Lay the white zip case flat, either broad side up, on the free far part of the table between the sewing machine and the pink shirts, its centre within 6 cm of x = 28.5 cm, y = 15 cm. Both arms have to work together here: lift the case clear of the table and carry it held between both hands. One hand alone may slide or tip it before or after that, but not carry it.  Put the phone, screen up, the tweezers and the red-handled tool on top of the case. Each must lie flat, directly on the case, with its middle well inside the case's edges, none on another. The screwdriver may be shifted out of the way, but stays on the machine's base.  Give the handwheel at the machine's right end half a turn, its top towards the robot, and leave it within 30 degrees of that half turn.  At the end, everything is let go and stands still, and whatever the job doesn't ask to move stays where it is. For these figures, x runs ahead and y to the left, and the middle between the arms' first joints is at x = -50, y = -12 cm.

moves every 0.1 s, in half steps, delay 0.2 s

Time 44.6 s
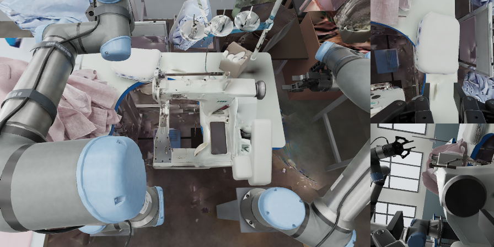C567 R604692377400500498500599517087 L451660404489591540512462592031

L585520464507550533500
L597522453509556540500
L604522442510560545500
L608520429513566549500
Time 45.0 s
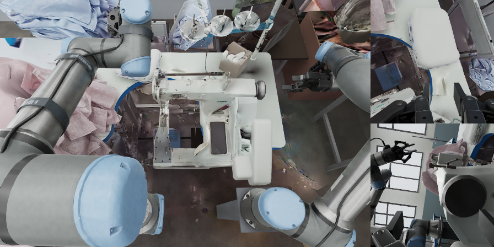C567 R604692377400500498500599517087 L467664397483586549549464580031

L609516417514566552500
L604512405516568554500
L597508393518566555500
L587504384518564555500
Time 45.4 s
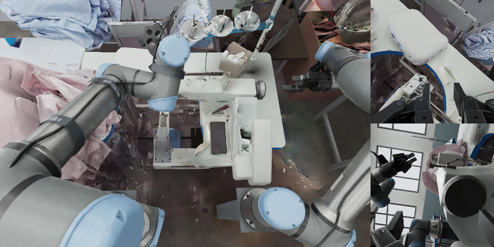C567 R604692377400500498500599517087 L486666381481574564586481547031

L576500374519560556500
L562496370520556554500
L546492370521552552500
L531490371522546548500
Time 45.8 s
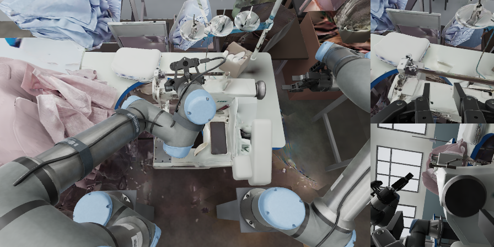C567 R604692377400500498500599517087 L500666358485559580599511511031

L516490378520540545500
L505490387519536541500
L497488401517530536500
L491490416515524529500
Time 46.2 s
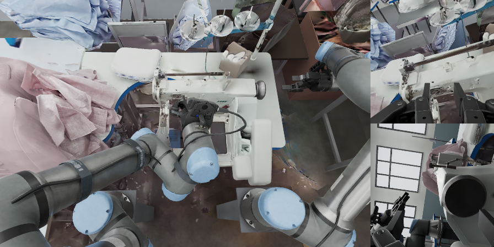C567 R604692377400500498500599517087 L503664338491546588593535491031

L488492434512518524500
L487494451510514517500
L490496470505508512500
L496498486503504505500
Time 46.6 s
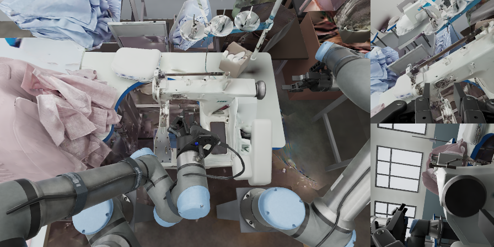C567 R604692377400500498500599517087 L501663324497537593584552482031

hold
hold
hold
hold
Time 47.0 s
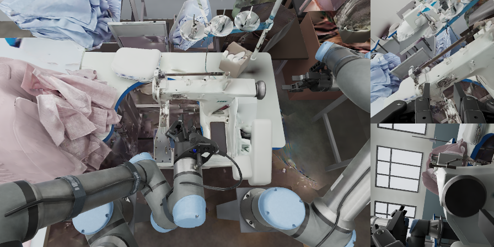C567 R604692377400500498500599517087 L501662323498536593583553482031

L503504503
L515510513
L534516526
L553528540
L566542552
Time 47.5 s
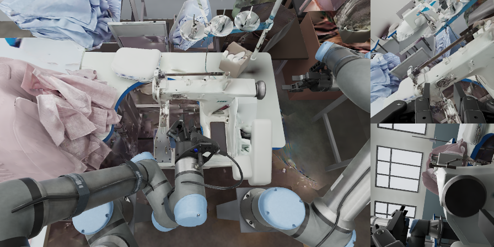C567 R604692377400500498500599517087 L503664325498536593583553481031

L574560561
L581576567
L582596569
L578614570
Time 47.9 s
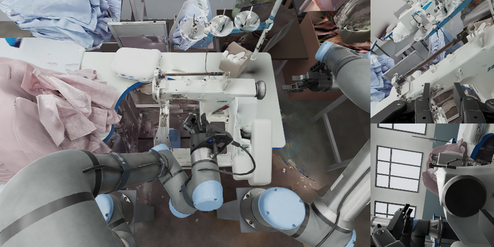C567 R604692377400500498500599517087 L516674336498536593583553481031

L571630566
L560642561
L548650551
L533652543
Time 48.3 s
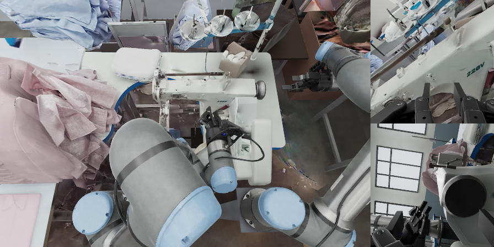C567 R604692377400500498500599517087 L531700349498536593583553481031

L524646532
L512632524
L506612516
L499586510
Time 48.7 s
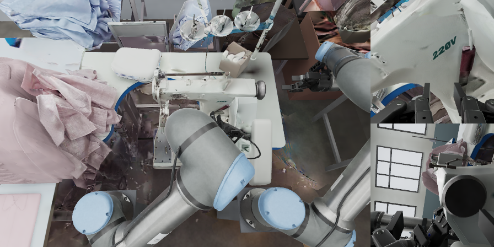C567 R604692377400500498500599517087 L535726354498536593583553481031

L499554504
L498524501
L499506502
hold
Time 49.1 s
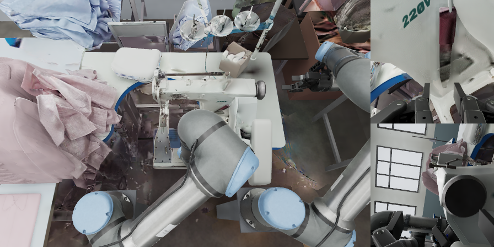C567 R604692377400500498500599517087 L535735355498536593583553481031

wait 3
L505502512
L513508535
L516510544
L511508528
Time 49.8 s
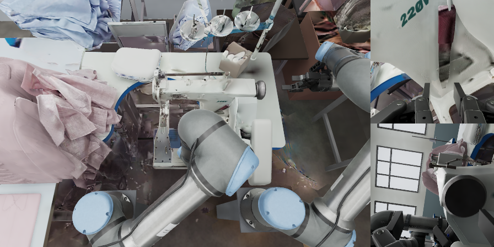C567 R604692377400500498500599517087 L536735358498536593583553481031

L504502507
hold
hold
hold
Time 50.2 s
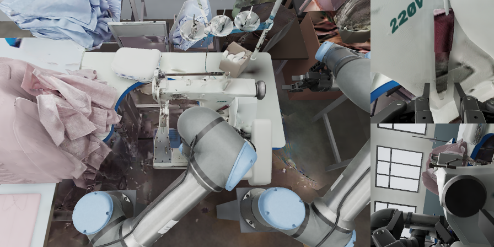C567 R604692377400500498500599517087 L537736361498536593583553481031

L499500502
L499502504
hold
L499502504
L499502504
L499502504
L501502504
L501502504
L501502504
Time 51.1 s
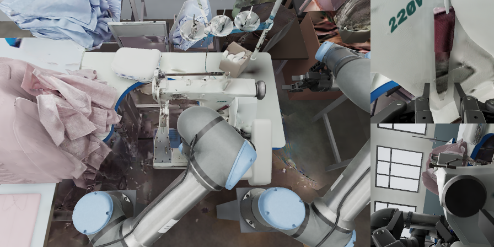C567 R604692377400500498500599517087 L537737362498536593583553481031

L499502504
L498502506
L499502504
L499502504
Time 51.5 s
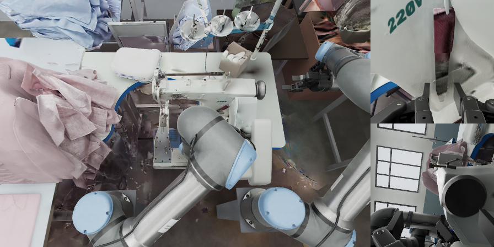C567 R604692377400500498500599517087 L537737363498536593583553481031

L501502504
L501502504
L500500500
hold
L501500498
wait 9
L500498500500500500468
L500498500500500500469
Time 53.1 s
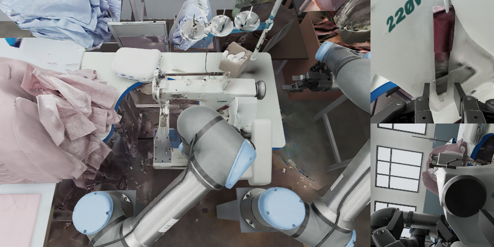C567 R604692377400500498500599517087 L537737363498536593583553481031

L498500499500500500470
L500500500500500500480
L500500500500500500480
L500500500500500500480
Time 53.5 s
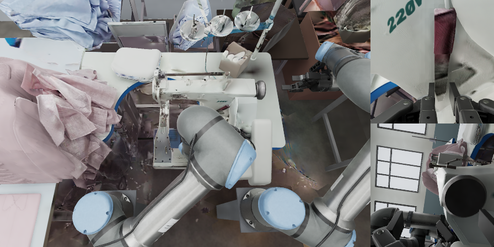C567 R604692377400500498500599517087 L537737363498536593583553481020

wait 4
L496490491
L491480479
L480450455
L470428439
L475396455
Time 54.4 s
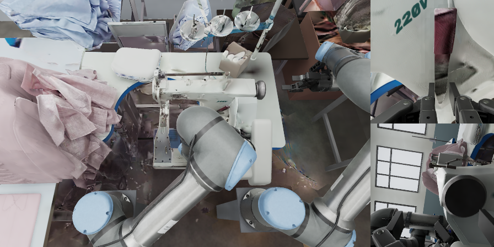C567 R604692377400500498500599517087 L535733359498536593583553481020

L488380482
L493368502492498498490
L489370501482494497490
L482370503476492495490
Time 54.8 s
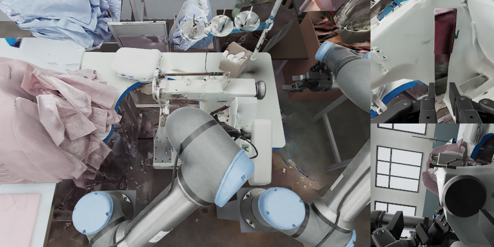C567 R604692377400500498500599517087 L532713354498537593583553481020

L479370502477492493490
L467374505477494493490
L459378505477494493490
L439386510476494495490
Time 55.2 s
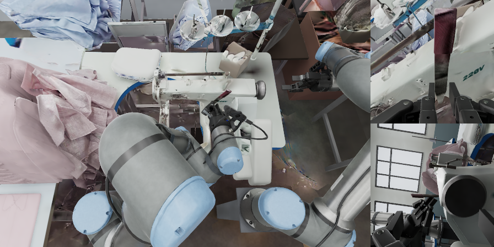C567 R604692377400500498500599517087 L528689354495551586585547477020

L426394512476492495490
L408412515476492495490
L399422517477494493490
L391430517477494493490
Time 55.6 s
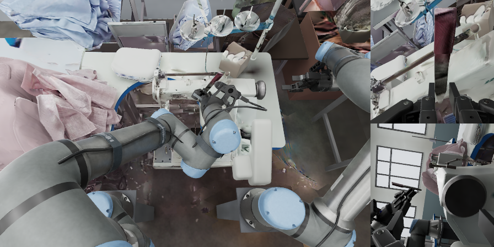C567 R604692377400500498500599517087 L516670356493564577588541475020

L391430517476494495490
L391430517478492496490
L391430519478494496490
L391430517476494495490
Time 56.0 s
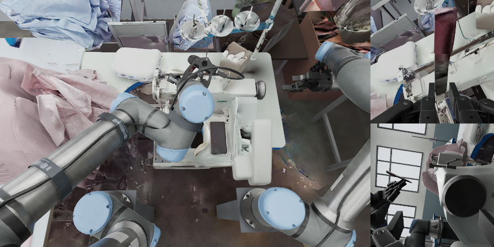C567 R604692377400500498500599517087 L496657359492575566590534473020

L393428517476494495490
L433454510487494496490
L472482504
L500502500
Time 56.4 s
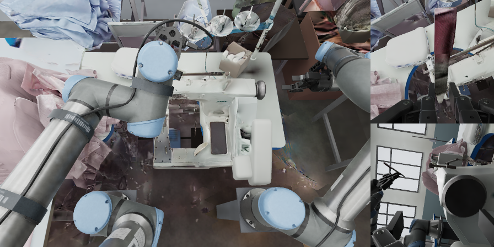C567 R604692377400500498500599517087 L477644362492583555592527472020

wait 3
L500502506498500501490
L500506521494500500490
L498512543487498501490
L498520566482496499490
